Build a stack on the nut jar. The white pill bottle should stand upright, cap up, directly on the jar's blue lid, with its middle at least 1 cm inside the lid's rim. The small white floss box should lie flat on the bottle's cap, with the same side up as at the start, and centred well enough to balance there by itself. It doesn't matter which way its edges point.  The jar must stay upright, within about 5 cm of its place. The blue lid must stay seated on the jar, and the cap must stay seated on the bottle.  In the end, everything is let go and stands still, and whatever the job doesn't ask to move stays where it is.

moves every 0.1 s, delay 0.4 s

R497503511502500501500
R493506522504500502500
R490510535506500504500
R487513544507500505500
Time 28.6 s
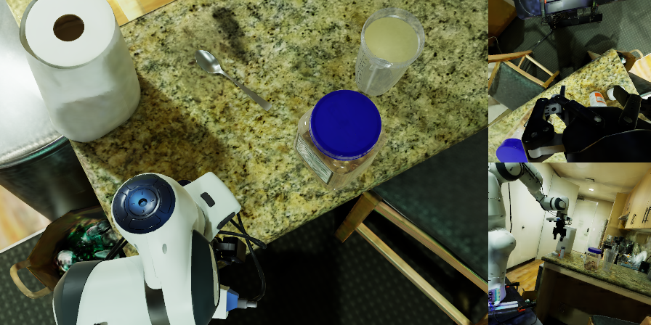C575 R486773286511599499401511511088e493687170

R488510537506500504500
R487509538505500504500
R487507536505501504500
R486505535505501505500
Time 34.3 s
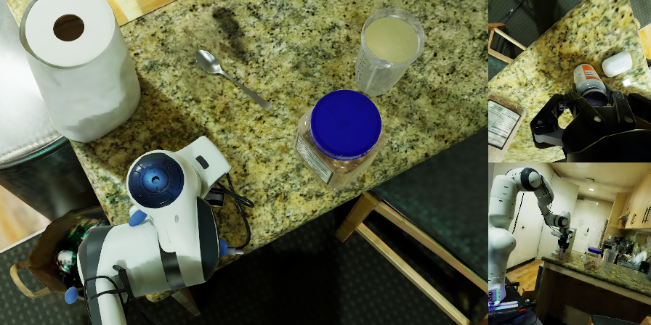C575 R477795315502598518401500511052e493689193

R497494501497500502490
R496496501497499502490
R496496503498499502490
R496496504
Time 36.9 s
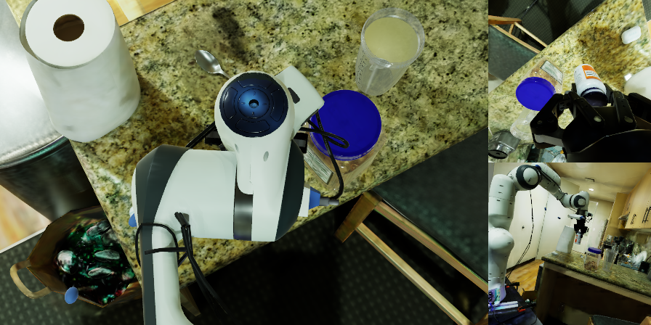C575 R511752325502598518401500510052e499689194

R541488526
R540494525
R538498523
R531500520
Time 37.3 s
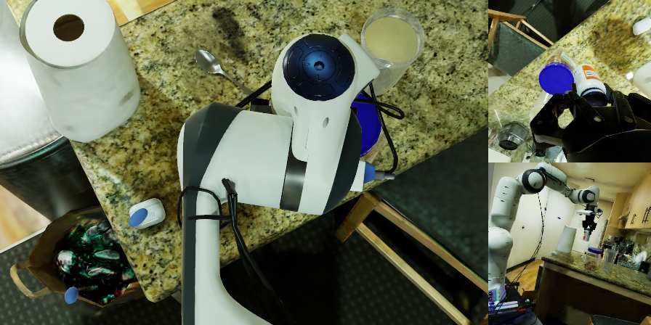C575 R525742330502598517400500510052e502692202

R524505517
R517509514
R513511511
R512510509
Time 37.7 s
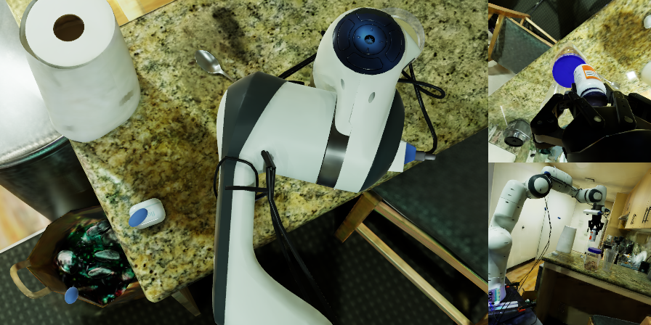C575 R536741335501599517400500510052e505695209

R511508509
R511507509
R511507510
R512507510
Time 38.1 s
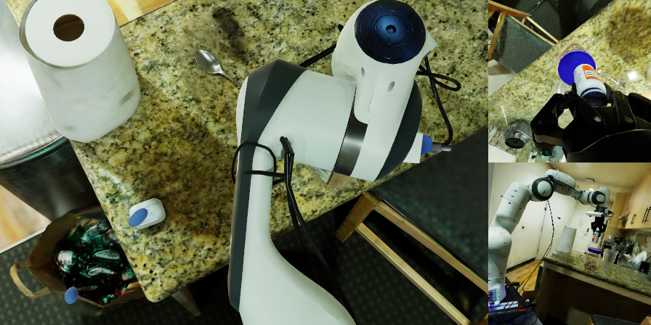C575 R539744337501599516400500509052e507697213

R511506511503502499490
R510504511503502499490
R508502510503501499490
R507501510503501499490
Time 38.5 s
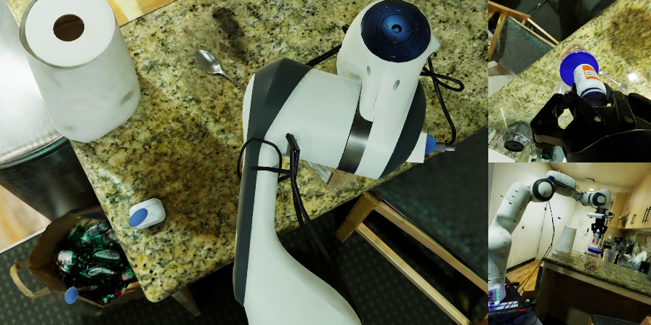C575 R541746337501599515400499509052e507698214

R506500510503501499490
R506500510503501499490
R506501508503501499490
R504501506
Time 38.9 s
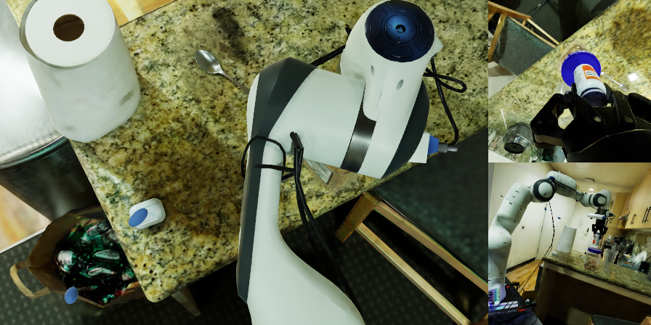C575 R541747337501599514400499509052e508698214

R502501503
hold
hold
hold
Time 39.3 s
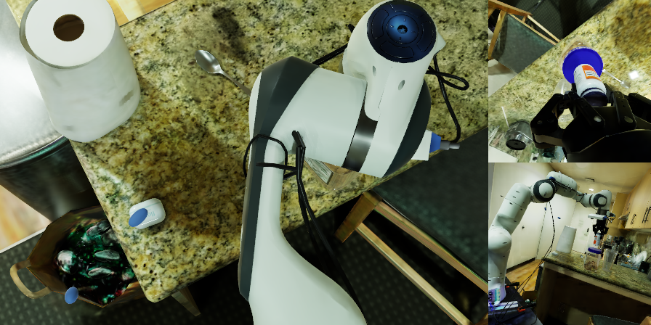C575 R543747339502599517400500510052e508698215

hold
R499506499
R499511499
R499515498
R499514498
R498513497
R498512497
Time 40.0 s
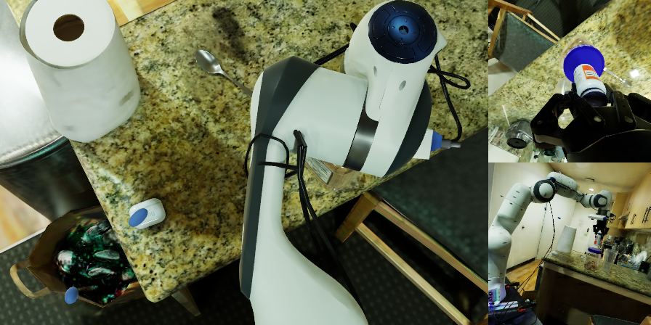C575 R543748340502598518401500510052e508699215

R498512496
R498511496
R498511496
R497510495
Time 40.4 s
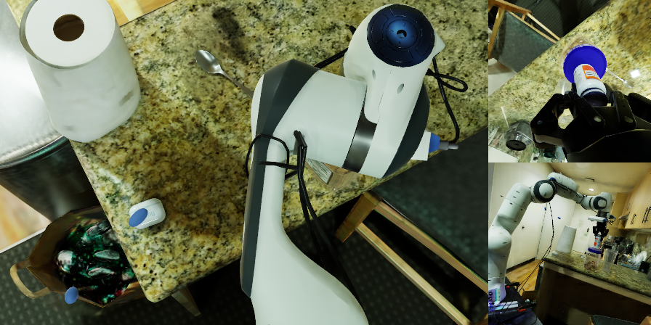C575 R544751341502598518401500510052e508699215

R497507495
R497505495
R497503495500500501537
R497502495500500500537
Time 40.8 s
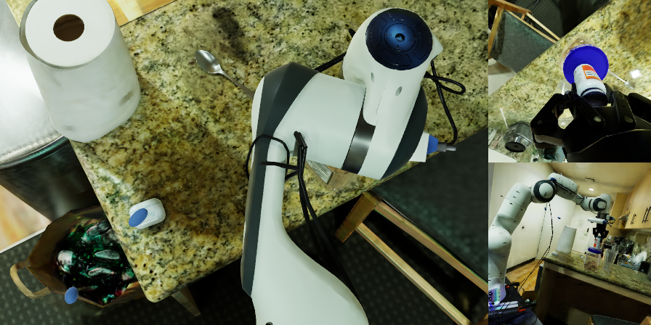C575 R544754341502598518401500510052e508699215

R497502495500500500537
R498502494499500500529
R498502494499500500520
R498501496499500500511
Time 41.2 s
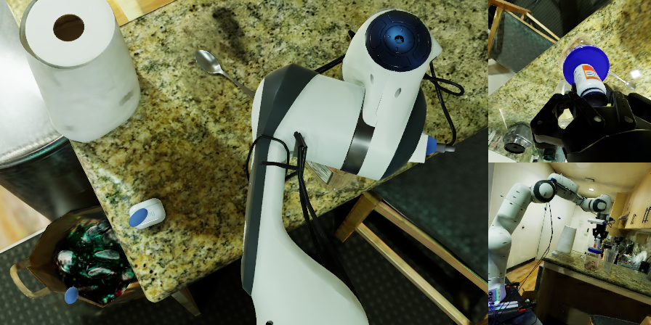C575 R544755341502598518401500510056e508699215

R498500497
hold
hold
hold
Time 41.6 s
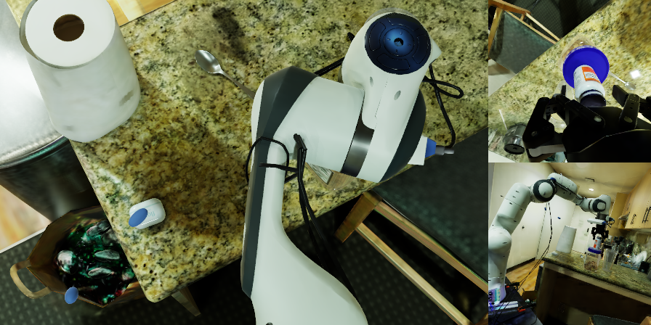C575 R543755340501598517401500510088e508698214

hold
hold
hold
hold
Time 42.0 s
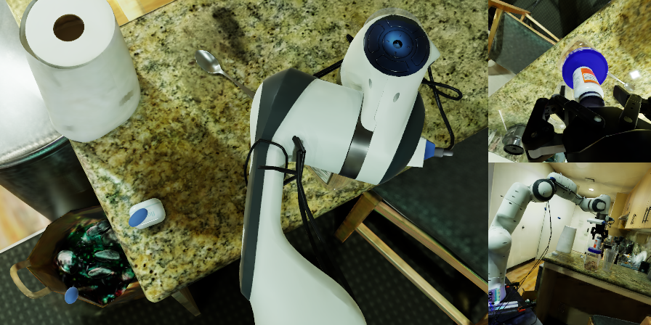C575 R543755339501598517401500510088e508697213

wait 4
R499488497
R497475493
R489472480
R482472469
R479479464
R473492459499500500500
R469504457499499500500
R467511457500498500500
R476511468
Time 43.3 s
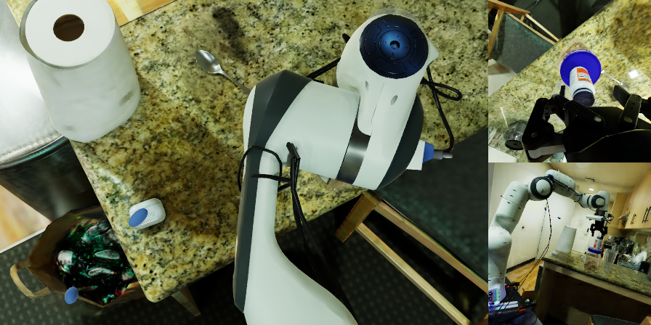C575 R539747335501598518400499510088e506695208

R474514474502498499500
R470517479502496499500
R464521481503495499500
R472516486503496499500
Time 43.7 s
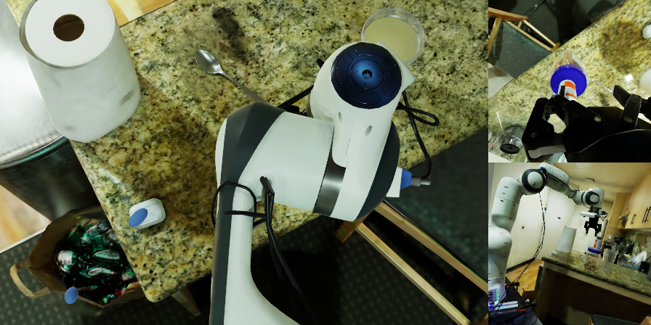C575 R530748325500599517400498507088e502691199

R471517488503496499500
R470518490503496499500
R464521491503495499500
R472516493503497500500
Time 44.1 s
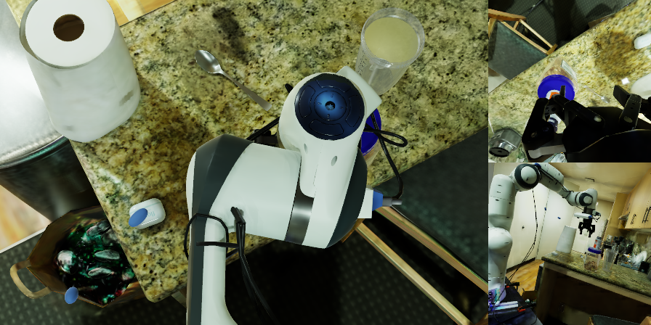C575 R520753320499599517400499502088e500689191

R471517494503496500500
R470518494503496500500
R464521494503495500500
R472516495503497501500
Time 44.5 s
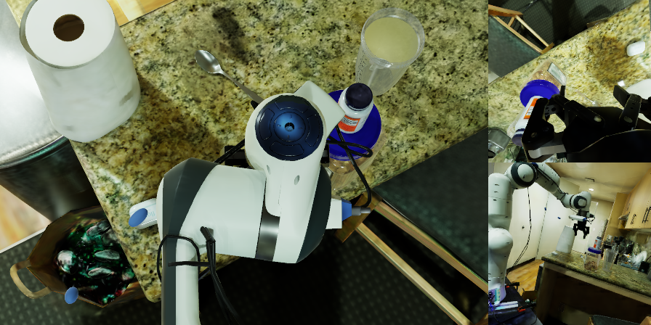C575 R510758318498598518400499496088e498688187

R470517495503496501500
R469518495503496501500
R463521495503495501500
R471516496503497501500
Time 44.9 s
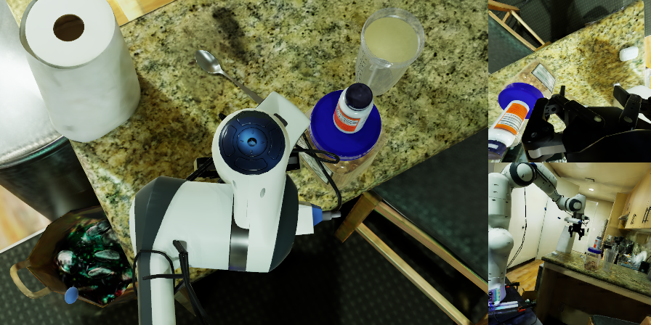C575 R500764317498598519400500490088e496688185

R470517495503497502500
R469518494503496502500
R464522493503495502500
R472516494503497502500
